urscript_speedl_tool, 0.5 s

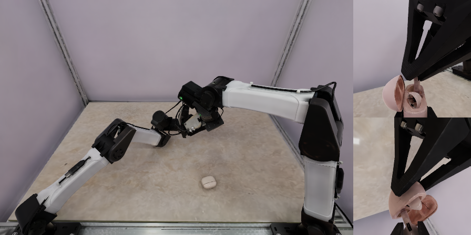R 131 455 534, 24 76 60, -42 -48 77, 13. L 110 500 550, 92 -25 -30, -28 11 -95, 20. Camera 642, -1 64 77, 100 1 0

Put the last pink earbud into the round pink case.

speedl(in_tool([0.003, -0.005, 0.010, 0.00, 0.00, 0.00]), a=5) # right
rq_move(226) # right
speedl(in_tool([0.000, 0.000, 0.000, 0.00, 0.00, 0.00]), a=5) # left
rq_move(217) # left
